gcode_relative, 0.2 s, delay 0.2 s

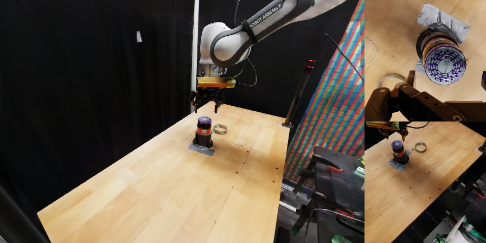R 668 108 169, 0 0 -100, 77 64 0, 88. Camera 363 662 460, 55 -69 -48, -78 -63 1

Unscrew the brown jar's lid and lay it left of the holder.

G91 G1 X0.2 Y-0.4 Z-12.1
